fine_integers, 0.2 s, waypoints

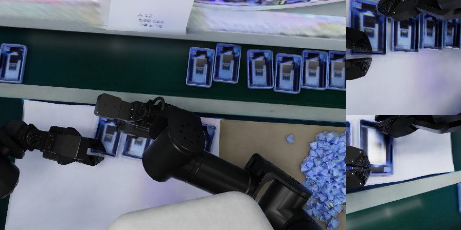R 319 173 23, 7 50 -86, 99 -14 0, 0. L 228 214 21, -8 -53 -85, -99 14 0, 11. Camera 185 18 953, 17 1 -98, 7 -100 0
31895,17316,2269,-20634,-18027,-5641,0,22754,21420,2067,17503,-20205,5036,1078

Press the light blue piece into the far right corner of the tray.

31890,17321,2229,-20551,-18100,-5580,0,22791,21510,2139,17470,-20249,5021,1167
